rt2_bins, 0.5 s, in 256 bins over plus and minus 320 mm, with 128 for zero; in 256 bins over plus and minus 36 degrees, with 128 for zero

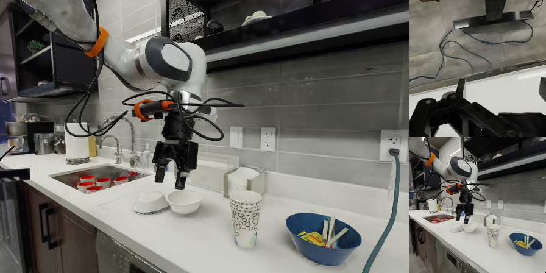R 378 -59 211, -30 -6 -95, 10 99 -9, 88. Camera 103 -424 372, 74 67 -10, 67 -74 -1

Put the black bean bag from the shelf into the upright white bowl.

0 142 135 166 129 77 135 0
